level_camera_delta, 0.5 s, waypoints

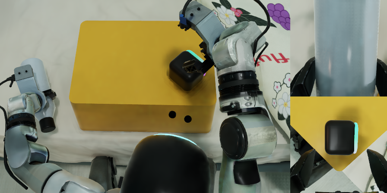R 104 566 353, -34 88 34, 72 1 69, 77. L -366 829 371, -17 86 48, 94 -1 34, 74. Camera 1351, -3 91 41, 100 3 0

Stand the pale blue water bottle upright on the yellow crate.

R500500500500500500501 L509423540488551530459
